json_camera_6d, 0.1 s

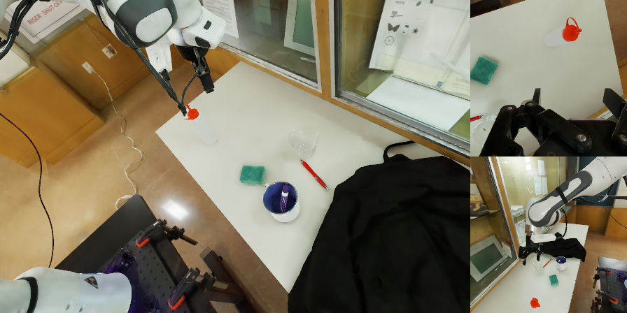R -86 -221 684, 11 33 94, -34 -87 35, 88. Camera 703, -33 -53 -78
{"arm": {"position": [-0.086, -0.221, 0.684], "rotation": [-0.932, 0.361, -0.018, -0.344, -0.872, 0.348], "gripper": 0.088}}

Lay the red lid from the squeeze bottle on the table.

{"arm": {"position": [-0.100, -0.218, 0.701], "rotation": [-0.930, 0.366, 0.000, -0.337, -0.857, 0.390], "gripper": 0.088}}
